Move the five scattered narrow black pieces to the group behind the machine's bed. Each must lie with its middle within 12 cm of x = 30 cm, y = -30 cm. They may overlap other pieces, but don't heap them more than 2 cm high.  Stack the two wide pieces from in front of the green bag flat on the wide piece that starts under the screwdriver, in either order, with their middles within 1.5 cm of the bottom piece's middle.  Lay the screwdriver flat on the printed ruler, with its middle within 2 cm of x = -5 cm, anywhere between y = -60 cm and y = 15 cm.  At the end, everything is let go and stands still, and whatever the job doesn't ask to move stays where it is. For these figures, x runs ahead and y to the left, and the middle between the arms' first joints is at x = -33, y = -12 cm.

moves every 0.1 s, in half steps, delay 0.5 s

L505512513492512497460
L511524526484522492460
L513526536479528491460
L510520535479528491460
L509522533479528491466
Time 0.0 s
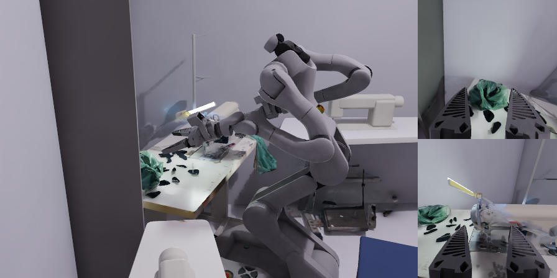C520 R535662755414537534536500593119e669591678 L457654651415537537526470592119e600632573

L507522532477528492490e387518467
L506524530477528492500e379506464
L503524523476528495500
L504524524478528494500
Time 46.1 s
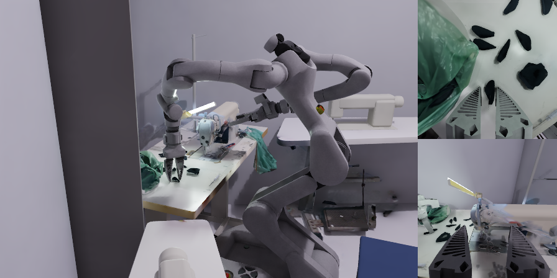C520 R535662755414537534536500593119e669591678 L461712679500600500590500543042e477565629

hold
L500500500500500500495
L500500500500500500495
L500500500500500500495
L500500500500500500495
L500500500500500500495
L500500500500500500495
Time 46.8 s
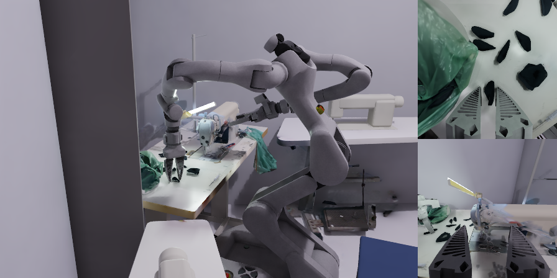C520 R535662755414537534536500593119e669591678 L461712679500600500590500543041e477565629

L500500500500500500495
L500500500500500500495
L500500500500500500495
L500500500500500500495
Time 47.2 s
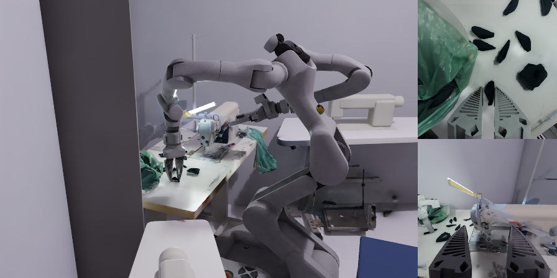C520 R535662755414537534536500593119e669591678 L461712679500600500590500543032e477565629

L513484505500504500495
L525466509503506501509
L524458531504508500500
L513460551506510500500
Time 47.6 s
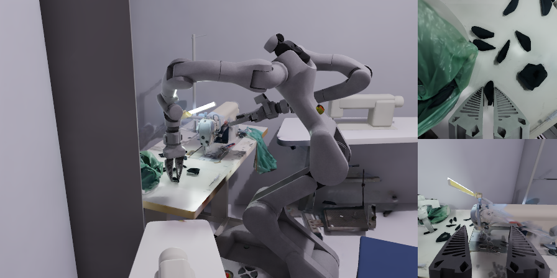C520 R535662755414537534536500593119e669591678 L461712679500600500590500543026e477565629

L505474565506514500500
L494484570505514502500
L492490570505514502500
L498494546502510499500e504514524
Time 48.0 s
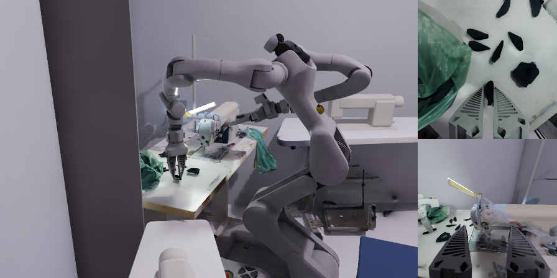C520 R535662755414537534536500593119e669591678 L464709681500600501592500540025e477563629

L495498545504508498500e504518526
L492504553504510498500
L490500569504514500500
L497498549503510501500
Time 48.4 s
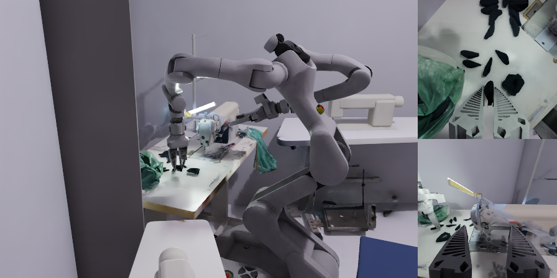C520 R535662755414537534536500593119e669591678 L464703695499600506595499531025e479561634

L496500547504508498500
L490500560506512500500
L489500572506514500500
L495500552504510500500
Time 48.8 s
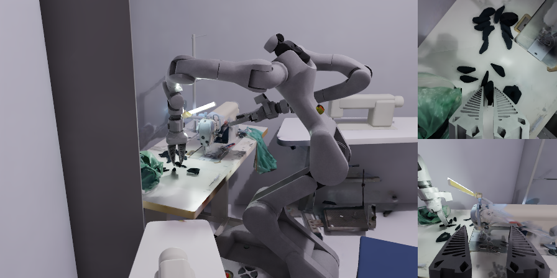C520 R535662755414537534536500593119e669591678 L462703706500600509597498524026e480563641

L495502552504512500500
L491506562509518501500
L490504576511522500500
L495504550506516500500
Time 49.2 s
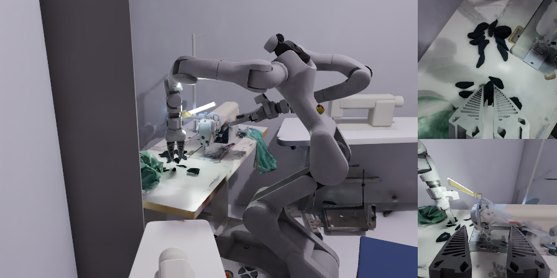C520 R535662755414537534536500593119e669591678 L460702717500599513599498516026e484565649

L495504545509518501500e509520516
L494506544512524502500e503522507
L498508538511520500500
L497510529509518501500
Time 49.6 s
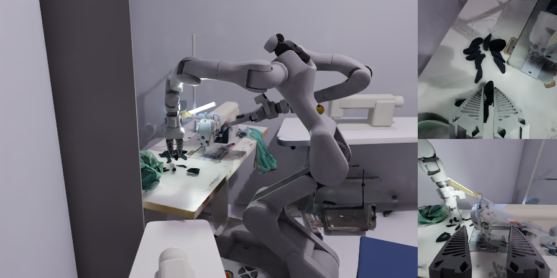C520 R535662755414537534536500593119e669591678 L458703731502598518600498503026e488568658

L496510526509518501500
L498510520506516500500
L498508516506512500500
L497506514504510500500
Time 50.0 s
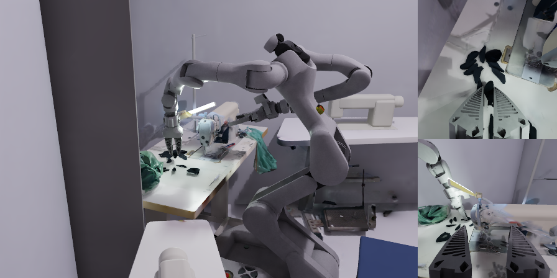C520 R535662755414537534536500593119e669591678 L457704740504597524599499488026e490572662

L496504506502506499500
L497506503
L498510501
L498512501
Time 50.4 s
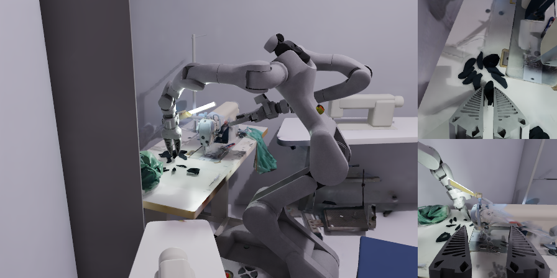C520 R535662755414537534536500593119e669591678 L457706744507595529597500477026e491575663

L498512501
L499506498
hold
hold
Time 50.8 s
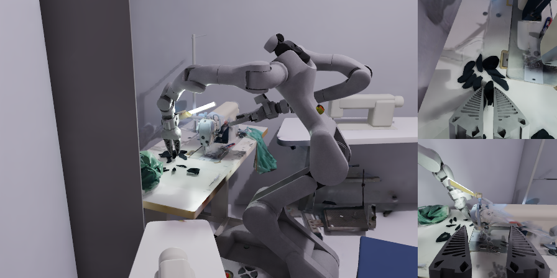C520 R535662755414537534536500593119e669591678 L456707745508595530597500475026e492577665

L497500497
hold
hold
hold
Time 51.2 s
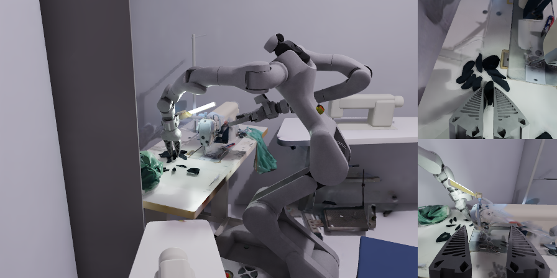C520 R535662755414537534536500593119e669591678 L457709746508595530597500474026e493579665

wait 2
L498498501501500502514
L500498500500500500512
L499488498500502500507
L500478496
L497476477499508503500
L491476463497512503500
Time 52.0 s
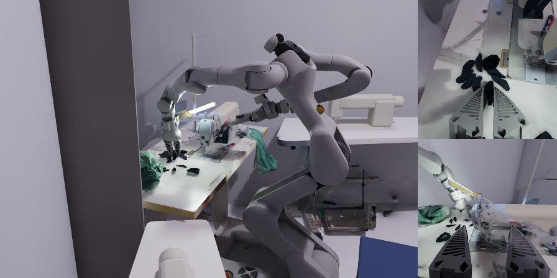C520 R535662755414537534536500593119e669591678 L456709745508595530597500474030e493579665

L483484444496518506500
L486490434494524507500
L487494427493526505500
L492492460496514502500
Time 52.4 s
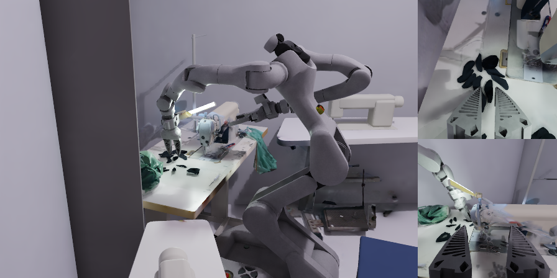C520 R535662755414537534536500593119e669591678 L457706744508595529596500472037e491575663

L492496460495520504500
L491502443492532508500e487488473
L496500458495522504500e488492477
L500500470494520502500
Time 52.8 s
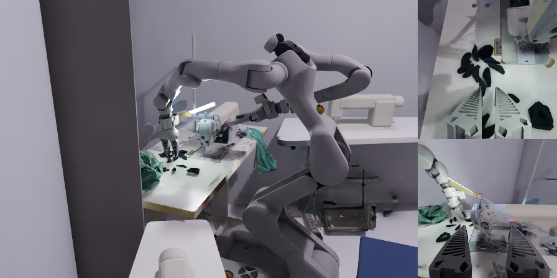C520 R535662755414537534536500593119e669591678 L454704732508597524591503459037e487570657

L497502462492530506500
L499500477495522504500
L503500486495522504500
L499502477492530508500
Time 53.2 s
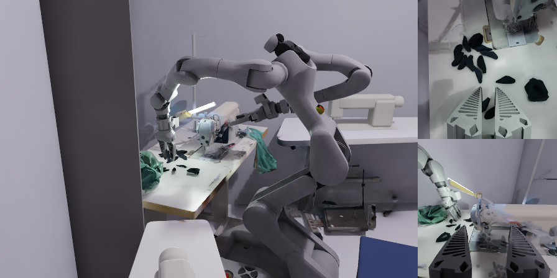C520 R535662755414537534536500593119e669591678 L451704722507598518584504445037e485567653

L501502476490536508500
L503500481490534506500
L505500491495522504500
L501500493497518503500e499500498
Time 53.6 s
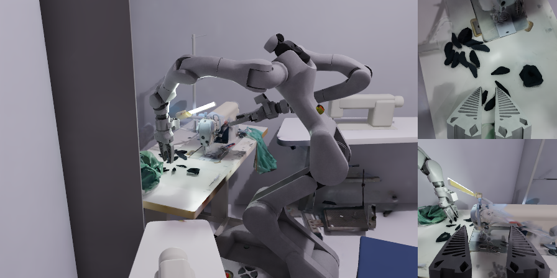C520 R535662755414537534536500593119e669591678 L450704716507599513574504433037e485566652

L501502491495520504500
L505502491494518502500
L505504491496516502500
L501502491499512503500
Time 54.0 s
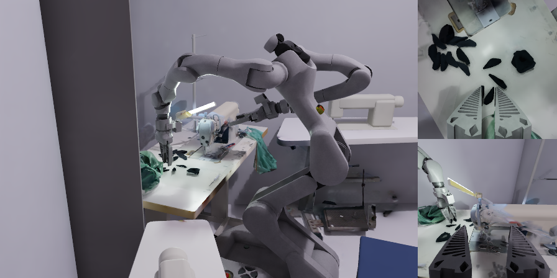C520 R535662755414537534536500593119e669591678 L449705711503600504556502417037e486565654

L501500491499508503500
L500500496
hold
hold
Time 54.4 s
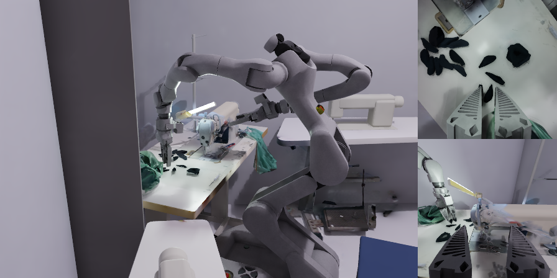C520 R535662755414537534536500593119e669591678 L449705709501600501546500411037e486565655

hold
hold
hold
hold
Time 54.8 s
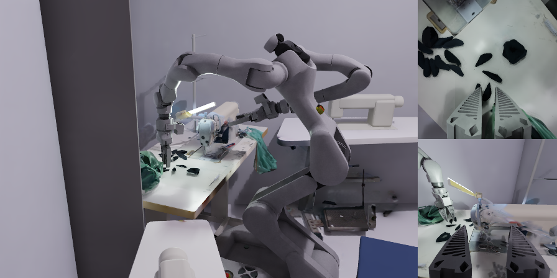C520 R535662755414537534536500593119e669591678 L448705707500600500543500410037e486564654

hold
L502510499500506500491
L502520499500510500491
L504522500499510498500
L503518503499508498500
L503512501
L503512497
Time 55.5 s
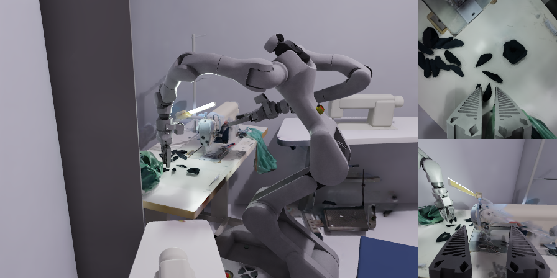C520 R535662755414537534536500593119e669591678 L448706707499600500541500409032e486565654

L503512497
L501514497
L502512499
L501510502
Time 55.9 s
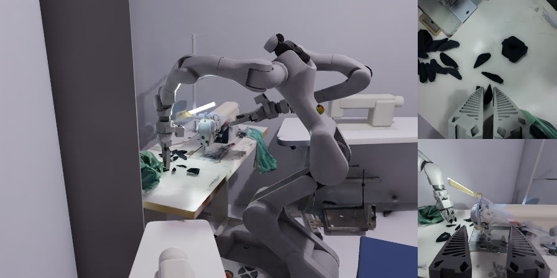C520 R535662755414537534536500593119e669591678 L449709708500600500536500407027e486567655

L501506502
hold
hold
hold
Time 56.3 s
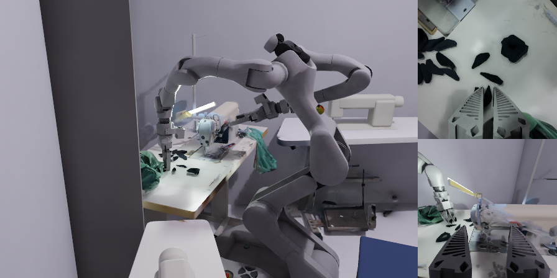C520 R535662755414537534536500593119e669591678 L449711707500600500536500407027e486569656

L500502500500500500495
L500502500501500502495
L498502501501500502495
L499500498500500500495
L497500499500500500495
L500500500500500500495
